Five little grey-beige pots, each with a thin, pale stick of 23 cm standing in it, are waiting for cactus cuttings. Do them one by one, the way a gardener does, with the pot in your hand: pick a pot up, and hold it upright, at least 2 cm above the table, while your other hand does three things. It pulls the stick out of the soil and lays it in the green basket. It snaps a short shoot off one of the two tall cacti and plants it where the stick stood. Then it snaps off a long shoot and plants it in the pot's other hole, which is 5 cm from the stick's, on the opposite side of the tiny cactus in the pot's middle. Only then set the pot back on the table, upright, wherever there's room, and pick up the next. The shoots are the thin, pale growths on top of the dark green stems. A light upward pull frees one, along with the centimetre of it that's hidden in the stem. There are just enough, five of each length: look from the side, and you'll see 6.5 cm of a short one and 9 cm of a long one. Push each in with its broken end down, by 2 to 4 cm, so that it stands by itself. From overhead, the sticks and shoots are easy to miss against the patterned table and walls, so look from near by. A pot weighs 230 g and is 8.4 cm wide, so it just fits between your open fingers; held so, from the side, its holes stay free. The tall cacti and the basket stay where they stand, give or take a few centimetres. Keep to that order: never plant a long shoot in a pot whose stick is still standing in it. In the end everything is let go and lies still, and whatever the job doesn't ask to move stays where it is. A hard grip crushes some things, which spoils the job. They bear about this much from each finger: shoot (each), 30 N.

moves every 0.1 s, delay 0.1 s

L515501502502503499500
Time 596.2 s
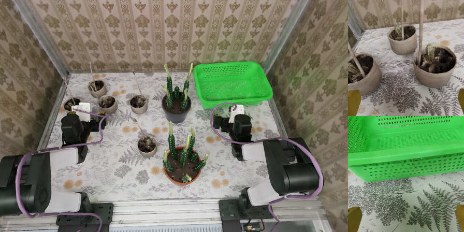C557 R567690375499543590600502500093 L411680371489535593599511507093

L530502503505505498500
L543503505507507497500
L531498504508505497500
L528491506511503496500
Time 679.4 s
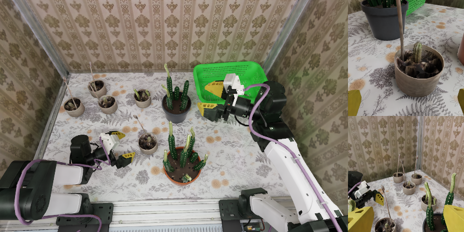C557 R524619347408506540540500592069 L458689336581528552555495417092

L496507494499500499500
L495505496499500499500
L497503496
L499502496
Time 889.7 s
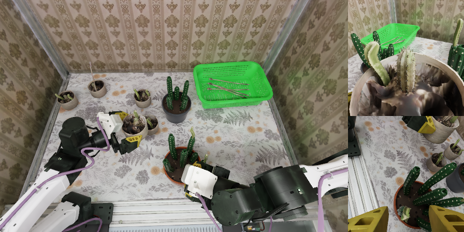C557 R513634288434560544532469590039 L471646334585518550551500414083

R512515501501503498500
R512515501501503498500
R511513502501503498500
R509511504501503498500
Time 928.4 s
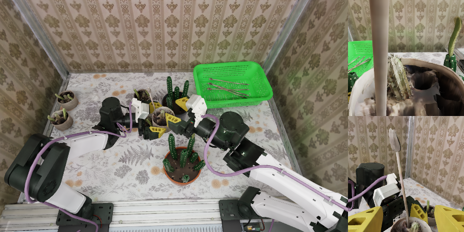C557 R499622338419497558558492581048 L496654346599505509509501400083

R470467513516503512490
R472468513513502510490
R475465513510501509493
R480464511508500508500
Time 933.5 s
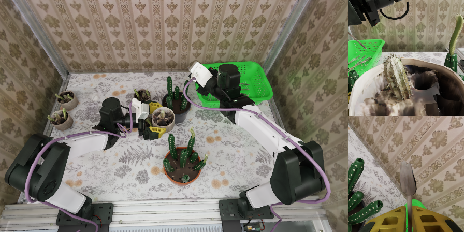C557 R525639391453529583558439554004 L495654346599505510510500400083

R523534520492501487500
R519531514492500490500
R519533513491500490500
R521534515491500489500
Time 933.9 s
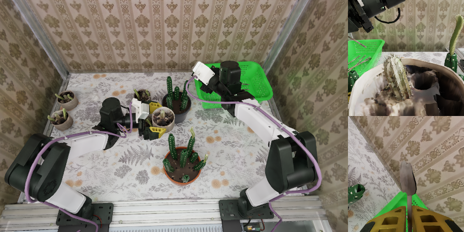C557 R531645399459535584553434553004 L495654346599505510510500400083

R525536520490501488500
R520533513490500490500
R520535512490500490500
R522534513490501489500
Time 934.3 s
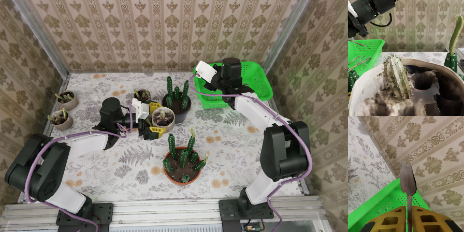C557 R537652406464542584547431555004 L495654346599505510510500400083

R527538519489502488500
R523534512489502491500
R524536511488501490500
R526537512488501490500
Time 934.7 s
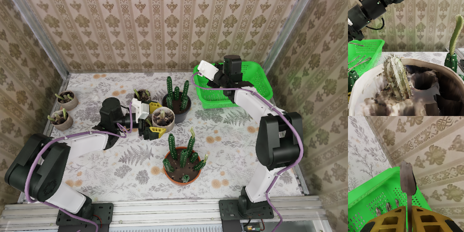C557 R542658413469548582542429557004 L495654346599505510510500400083

R530539518488502489500
R525537510488502491500
R525540509487502491500
R525539511486502490500
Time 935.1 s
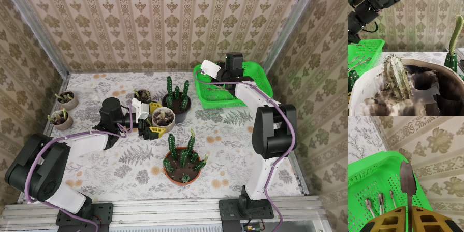C557 R549664421475554581536428559004 L495654346599505510510500400083

R530541517486502489500
R526538508487502491500
R527542505485502492500
R527543507484501492500
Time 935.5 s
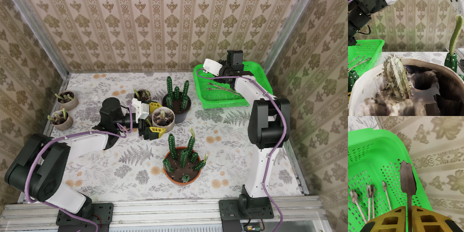C557 R555670429481559578531428562004 L495654346599505510510500400083

R529543514484501491500
R525541505485501493500
R520547496485501494500
R514548491486501496500
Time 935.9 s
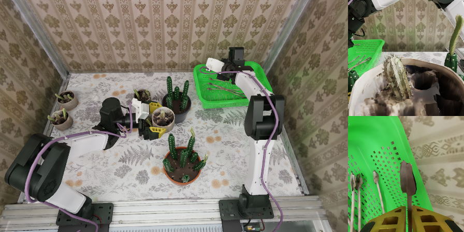C557 R561677436486564576526429565004 L495654346599505510510500400083

R512546494488501497500
R512541494489501498500
R511537493490501498500
R509532492492501499500
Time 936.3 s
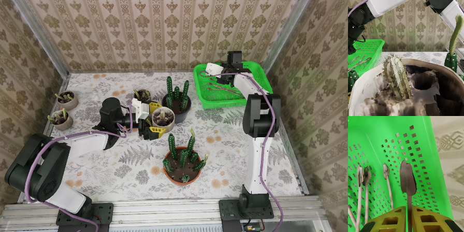C557 R563685437488568572524432569004 L495654346599505510510500400083

R507529492493501499500
R506528492494501500500
R506530492494501500500
R506533491493501500500
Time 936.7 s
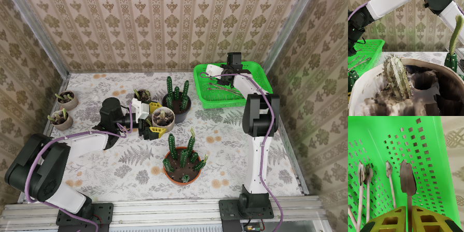C557 R563687437489569572523432569004 L495654346599505510510500400083

R506537490492501500500
R506539489492501500500
R506536488492501500500
R506532487492501500500
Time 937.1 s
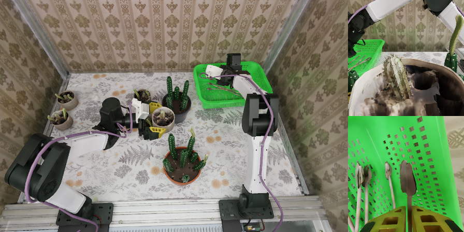C557 R563689438489568572523431569004 L495654346599505510510500400083

R506529488492501500500
R506529488492501500500
R506529488492501500500
R506526489493501500500
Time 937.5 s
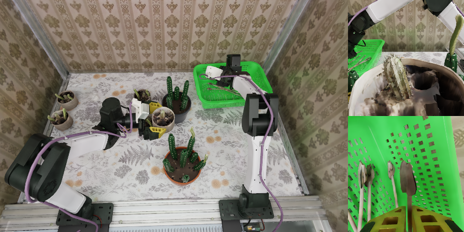C557 R564691437489569571523432569004 L495654346599505510510500400083

R504519492495501500500
R502509495497500500500
R500501498
R499499499
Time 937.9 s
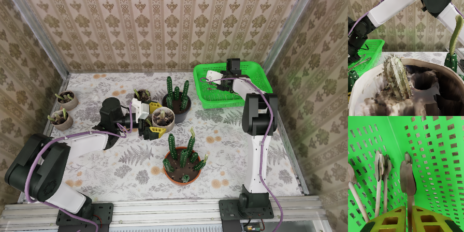C557 R565697435490573568524435573004 L495654346599505510510500400083

R499499499
R499499499
R499499499
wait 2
R500498499
R500498500
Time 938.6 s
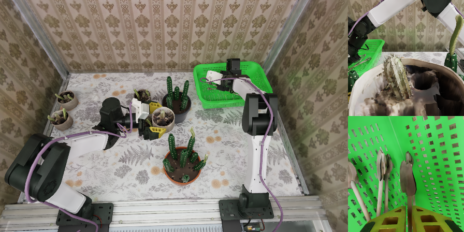C557 R565697435490573568524436573004 L495654346599505510510500400083

R500497500
R500497501
R500497501
R500496501
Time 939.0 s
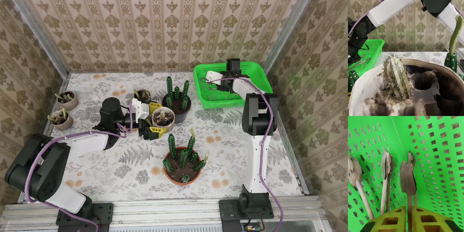C557 R565698435490573567524436573004 L495654346599505510510500400083

R500496501
R500496501501500500519
R500497501501500500519
R500497501501500500511
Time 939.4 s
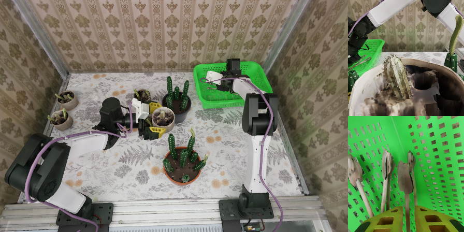C557 R565698435490574567524436573015 L495654346599505510510500400083

R500497501
R500497501
R500497501
R500476497
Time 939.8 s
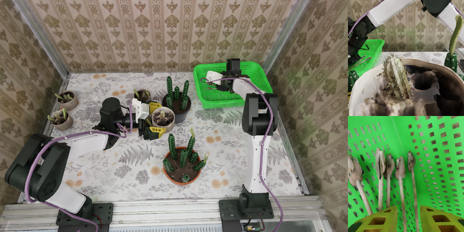C557 R565698435490574567524436573021 L495654346599505510510500400083

R501455494
R500434489501501501500
R499412488503501501500
R500422492505501501500
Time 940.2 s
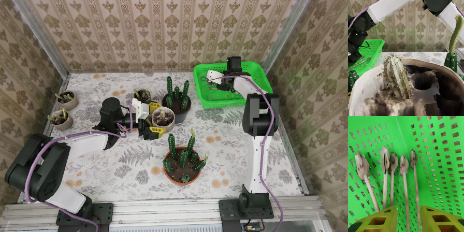C557 R565693432490576564523439576021 L495654346599505510510500400083

R495440481502504505500
R490464468497507509500
R485477458493510512500
R482479453492511514500
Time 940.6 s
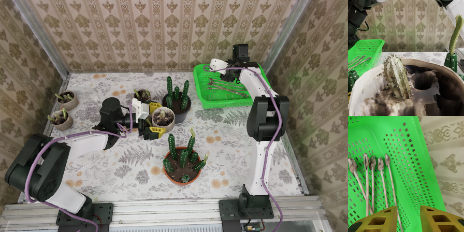C557 R565674428490573568528437572021 L495654346599505510510500400083

R479476453494512515500
R476476453495512515500
R481482466496509512500
R482483467496509511500
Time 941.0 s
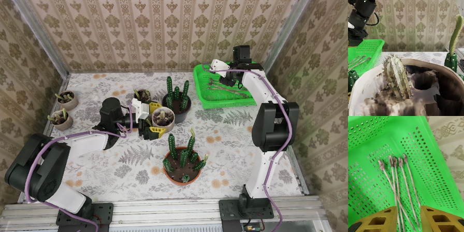C557 R561668415488576564542446572021 L495654346599505510510500400083

R483485464495510512500
R480485454494510513500
R483484464496508510500
R484481464498507509506
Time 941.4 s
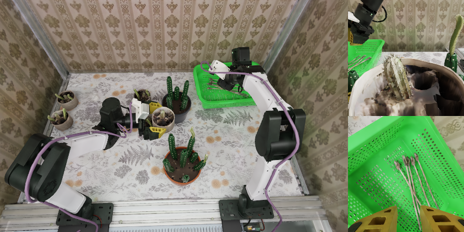C557 R558664406486577562553453571021 L495654346599505510510500400083

R484483462498508510506
R481486454496508511500
R484486465497506508500
R485484465499505508500
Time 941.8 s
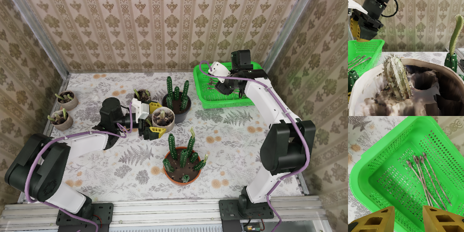C557 R554659396484577561561459568026 L495654346599505510510500400083

R486487462500504508500
R484488454499504508500
R486487465500503506500
R486485467501503507500
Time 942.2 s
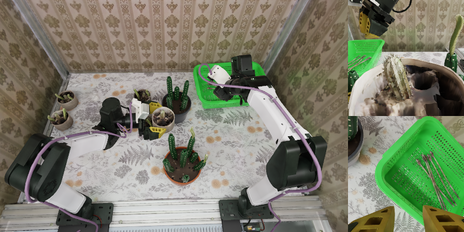C557 R550655385481576562565462566026 L495654346599505510510500400083

R487489464501504508500
R485490456500505508500
R488489466501504507500
R489486467501505508505
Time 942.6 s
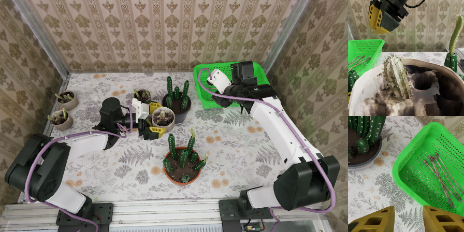C557 R546650375477573564568465564026 L495654346599505510510500400083

R490490464500506508505
R486491456499506509500
R490493466499505508500
R492491467500507509500
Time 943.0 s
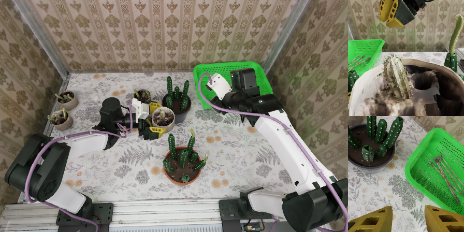C557 R543645365474570567572468562031 L495654346599505510510500400083

R491494465499508509500
R487493457498507510500
R492493467498507508500
R495493468498508509500
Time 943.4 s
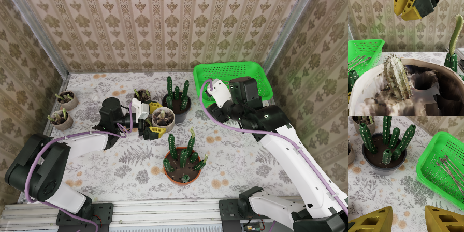C557 R539640354470566568577474559031 L495654346599505510510500400083

R494497466497508510500
R490495459497507511500
R495496468498507509500
R496498469497506509506
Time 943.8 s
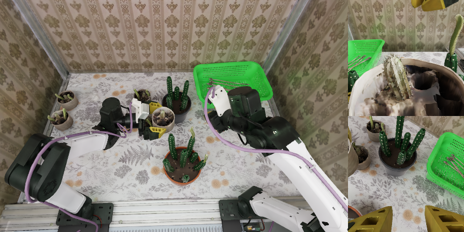C557 R535636343465564569580482557031 L495654346599505510510500400083

R495501467495506510506
R491502461495504511500
R496502469496505509500
R499505475495505508500
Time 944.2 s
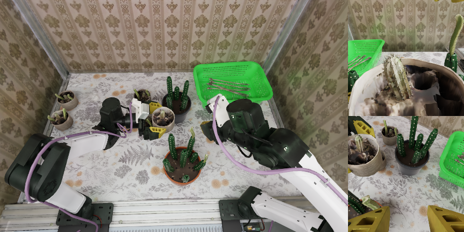C557 R531633332459561567581491558036 L495654346599505510510500400083

R500508480494504507500
R498510479494502506500
R499508481495501505500
R499506484496501505500
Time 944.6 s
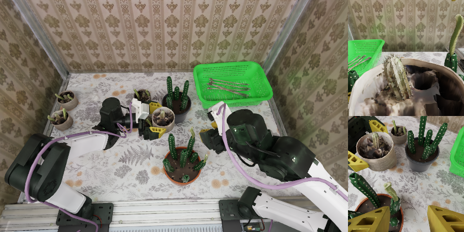C557 R529633326455561565582499557036 L495654346599505510510500400083

R500506488497502504500
R500507489497502503500
R501507490497502503500
R501507490498502502500
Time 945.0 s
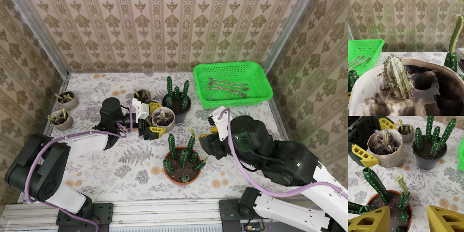C557 R528634322451561563581504559036 L495654346599505510510500400083

R501506490498502502500
R501506493
R503506497499502501500
R504506499
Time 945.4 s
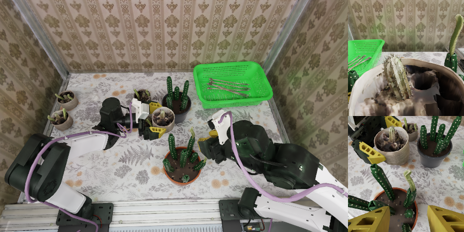C557 R527634319449561561580507560036 L495654346599505510510500400083

R504505499
R504504500
R503504500
R502504500
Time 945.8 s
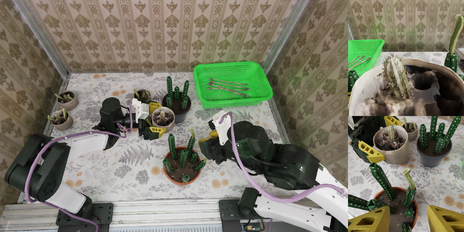C557 R527634319449561561580507559036 L495654346599505510510500400083

R501502500
hold
hold
hold
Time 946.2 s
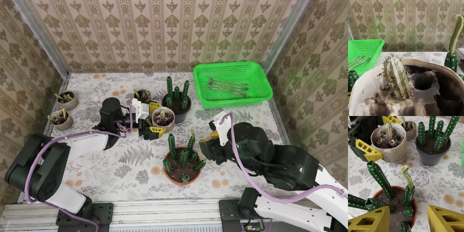C557 R528635318450561561581507558036 L495654346599505510510500400083

hold
hold
R491502508501498501500
R482504515503497502500
R475507520503496502500
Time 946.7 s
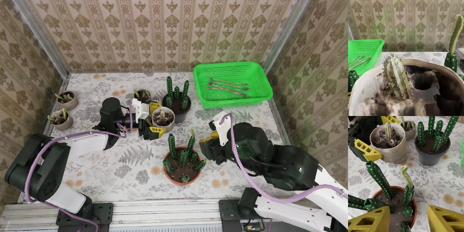C557 R528636319451561562581507558036 L495654346599505510510500400083

R473504521503495503500
R475502518503494503500
R477502516502494503500
R480500513502495503500
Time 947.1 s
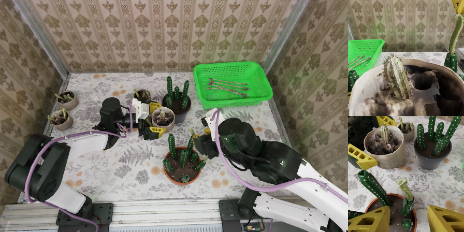C557 R524640325452561563582506557036 L495654346599505510510500400083

R481500512502495503500
R485499509502495503500
R487500508501496502500
R488500508501497501500
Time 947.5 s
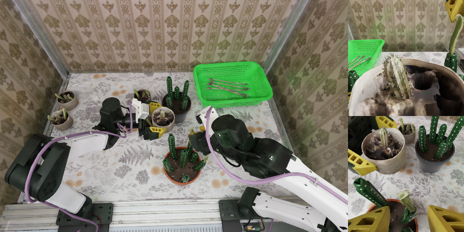C557 R521641327451561563582506558036 L495654346599505510510500400083

R487502508500497501500
R488503509500497501500
R489503509500497501500
R490501507500497501495
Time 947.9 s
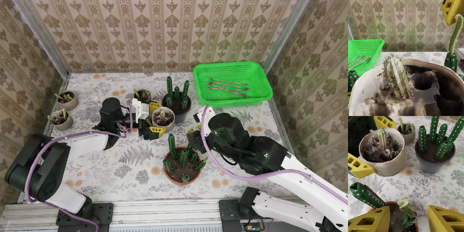C557 R520643329452561563582505557036 L495654346599505510510500400083

R490500504500496501495
R491499503501496502490
R491498502501496502490
R491498502501496502490
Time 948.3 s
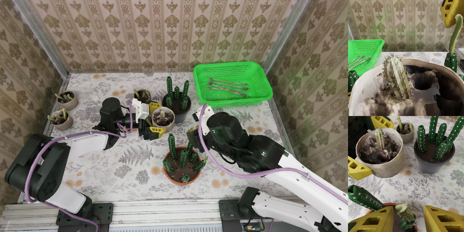C557 R519643330453562563582505556026 L495654346599505510510500400083

R492498502500496502490
R493499502500497501490
R495499501500498501491
R497499500500499500495
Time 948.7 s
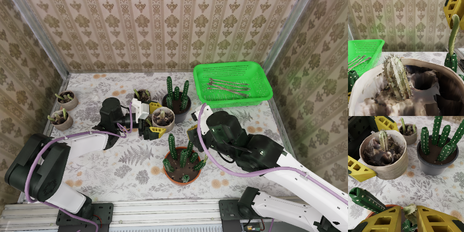C557 R518643331451561562581506558013 L495654346599505510510500400083

R498498500
R498498500
R498498500
R498498500
R499498500
R499497500
R499497499
R499497499
R499497499
R499498500
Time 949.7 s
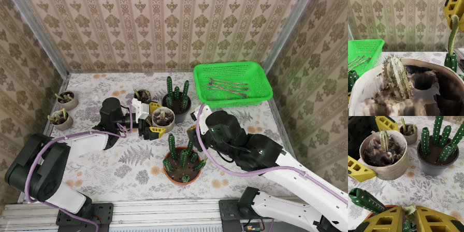C557 R518643331451561562581506559011 L495654346599505510510500400083

hold
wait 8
R500494499
R500490499
R501484500
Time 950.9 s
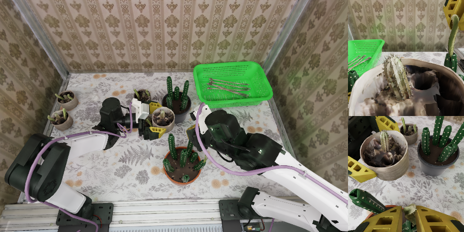C557 R517643331450561561581506559011 L495654346599505510510500400083

R502481500
R504482500
R507489499499501496500
R503489503498498494500
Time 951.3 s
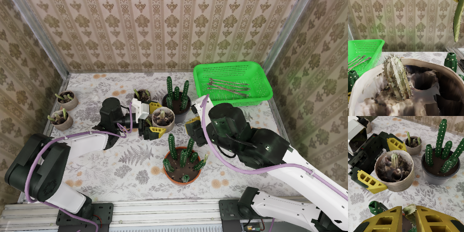C557 R515633331446557562579509560011 L495654346599505510510500400083

R497485508498495493500
R488487518500490493500
R482495523501485492500
R482504520501483491500
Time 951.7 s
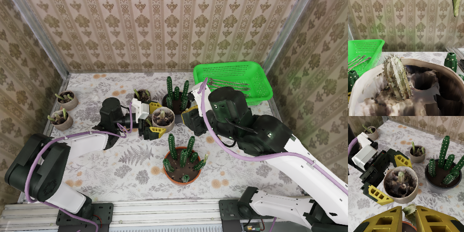C557 R511624336442556560576509564011 L495654346599505510510500400083

R481505516503478492500
R482502512505474493500
R479499515507472495500
R474498517508470495500
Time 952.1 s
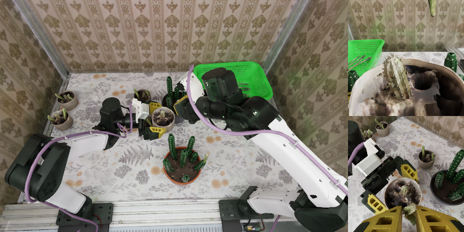C557 R505623343434557549563505578011 L495654346599505510510500400083

R468501519508469496500
R467503518508470497500
R477506510506477497500
R483509503505477498500
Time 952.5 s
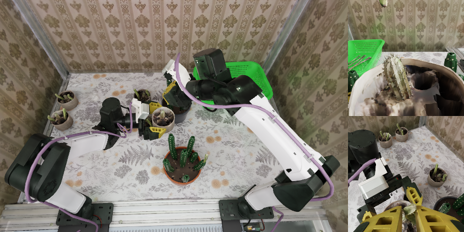C557 R494621351423555533539499592011 L495654346599505510510500400083

R487510500505476498500
R489513498505473499500
R490521494503471498500
R495527491501477497500
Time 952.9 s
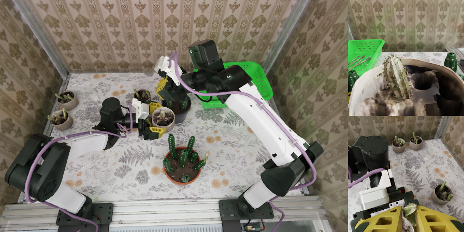C557 R488620353416551519518493598011 L495654346599505510510500400083

R498527490499484497500
R502525490498490497500
R503526492497493497500
R504530495496495496500
